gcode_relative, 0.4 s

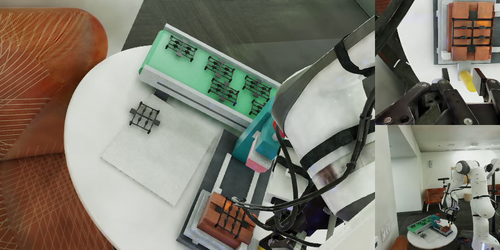R 234 -312 106, 12 3 -99, 77 -64 7, 36. Camera 0 197 702, 52 -50 -69, -30 -86 40

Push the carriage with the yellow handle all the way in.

G91 G1 X-19.1 Y-13.2 Z-30.6 A1.2 B-2.5 C0.1 S0.0
